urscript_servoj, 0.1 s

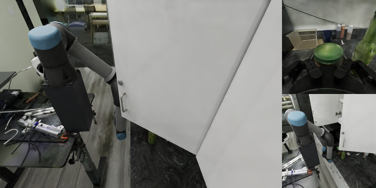R joints -171 48 47 -256 -110 7, 486 131 111, 93 -20 -31, -21 -98 -1, 76. Camera 356 -639 1037, 5 77 -64, 100 -7 0
servoj([-2.9794, 0.8349, 0.8247, -4.4691, -1.9216, 0.1228])
rq_move(28)

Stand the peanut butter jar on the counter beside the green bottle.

servoj([-2.9791, 0.8604, 0.7782, -4.4463, -1.9223, 0.1227])
rq_move(148)
